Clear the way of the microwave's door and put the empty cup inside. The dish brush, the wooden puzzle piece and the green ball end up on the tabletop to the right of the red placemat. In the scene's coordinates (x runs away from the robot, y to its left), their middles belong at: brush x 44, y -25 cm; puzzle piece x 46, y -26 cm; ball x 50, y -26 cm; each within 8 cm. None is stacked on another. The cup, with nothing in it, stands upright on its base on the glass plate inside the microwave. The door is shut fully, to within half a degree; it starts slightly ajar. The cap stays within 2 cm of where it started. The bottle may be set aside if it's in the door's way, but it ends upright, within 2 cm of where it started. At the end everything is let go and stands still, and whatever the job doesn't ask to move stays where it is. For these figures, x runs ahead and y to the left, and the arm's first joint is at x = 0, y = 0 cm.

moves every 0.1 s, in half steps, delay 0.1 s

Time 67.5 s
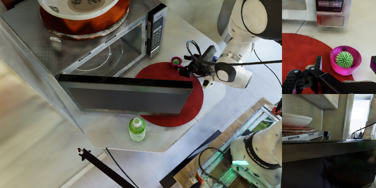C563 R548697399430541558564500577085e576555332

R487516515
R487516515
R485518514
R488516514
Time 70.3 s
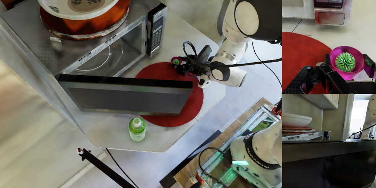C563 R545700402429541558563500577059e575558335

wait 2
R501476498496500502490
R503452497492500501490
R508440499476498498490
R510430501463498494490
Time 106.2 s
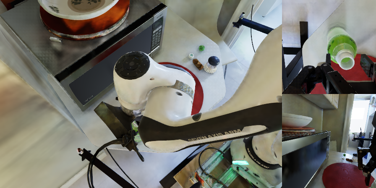C563 R496659302500600499435500576056e594529279

hold
hold
hold
R502498501500500500460
R502498501500500500460
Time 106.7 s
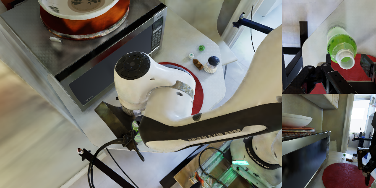C563 R497660302500600499435500576048e594529279

R502498501500500500460
R502498501500500500460
R500498500500500500467
R500498500500500500472
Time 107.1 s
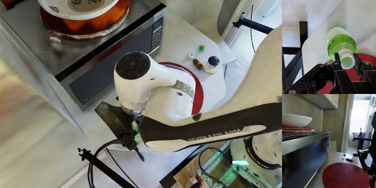C563 R497660302500600499435500576028e594529279

R500498500500500500472
R500498500500500500472
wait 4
R500474506
R499450510
R494448537
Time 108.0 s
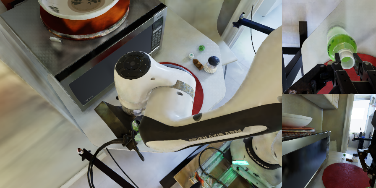C563 R496658303499600501435499576028e595529278

R489452556
R488466563
R489492559494498498490
R490510549494496495490
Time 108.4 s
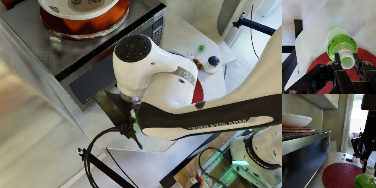C563 R495651313497600503437496577028e596529278

R489522538494496495490
R485526529494496495490
R485522521493496496490
R484522513494496498490
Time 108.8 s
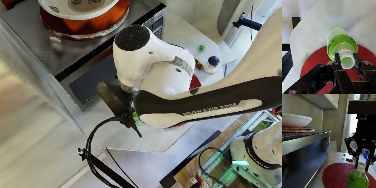C563 R495654317499600502437498577028e594529281

R486524507494496498490
R486526504496496499490
R486528504
R486530504
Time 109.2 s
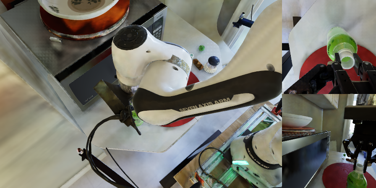C563 R495655317500600501436499577028e592530283

R489528504
R489524504
R490520505
R490516505
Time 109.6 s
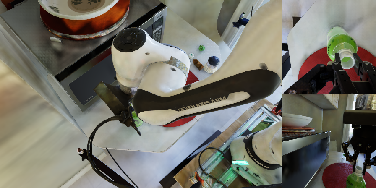C563 R494657317500600501435499576028e591530285

R492512503
R492512503
R492512503
R492510503
R492508501
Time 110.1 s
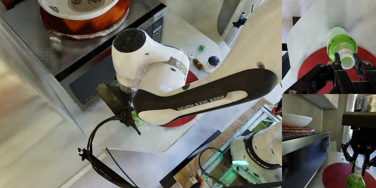C563 R494659318500600501435499576028e591530286

R493504499
R494500498
R497498497
R500496497
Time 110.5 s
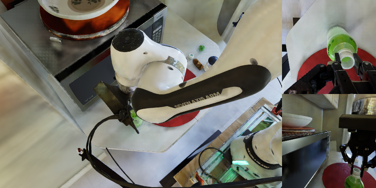C563 R493659318499600500435500576028e590531288

R500498497
R503498497
hold
hold
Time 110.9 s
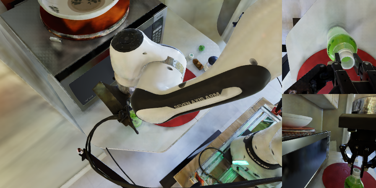C563 R493659318499600500435500576028e590531288

R504498501
R504498501
R504498501
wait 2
R503498500500500500522
R503498500500500500522
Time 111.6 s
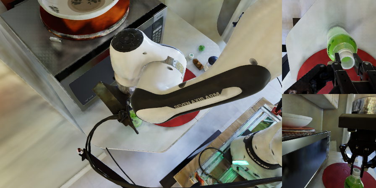C563 R493659318499600500435500576028e590531288

R503498500500500500522
R503498500500500500515
R504498498500500500506
R504500498
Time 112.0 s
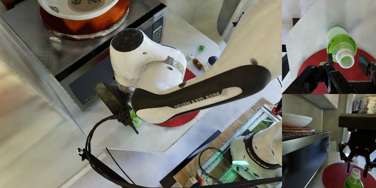C563 R493659318499600500435500576050e590531288

R504500498
R504502498
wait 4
R498480499
R498460499
R498434499498500499514
R498412499498498499514
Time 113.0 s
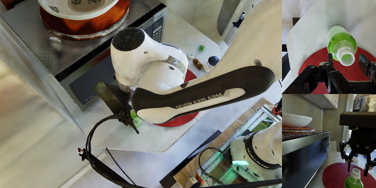C563 R494655318500600500436500577058e592530284

R497412497498498499527
R495422496499496502518
R495444496497496500524
R497460497497498500515
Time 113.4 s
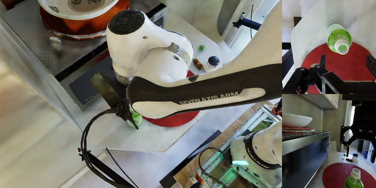C563 R494644318499600502436498577082e596529279

R497478497496498499506
R496488499
R494496498
R494498498
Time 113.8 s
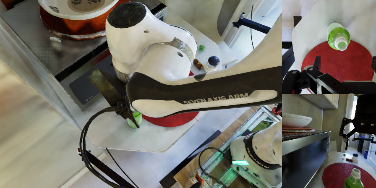C563 R494642318500600502436498577088e597529277

R493498496
R493498496
R491498498
R493500499
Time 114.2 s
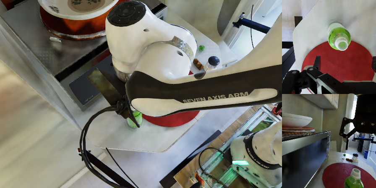C563 R494641318500600501435499576088e597529277

R494502500
R496504499
R497504500
R497504500
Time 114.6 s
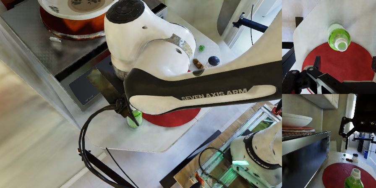C563 R493641318500600500435500576088e597529278

hold
hold
hold
hold
